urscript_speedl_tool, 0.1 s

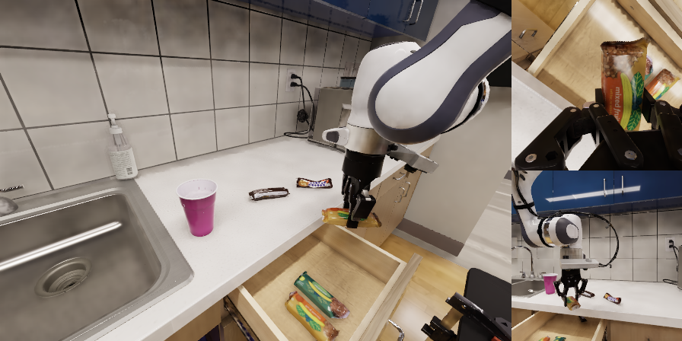R 226 299 390, 1 100 -2, -14 -2 -99, 42. Camera 541, 1 42 91, 100 -2 0

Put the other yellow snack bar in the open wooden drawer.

speedl(in_tool([0.018, 0.024, 0.096, 0.01, 0.00, 0.72]), a=5)
rq_move(251)
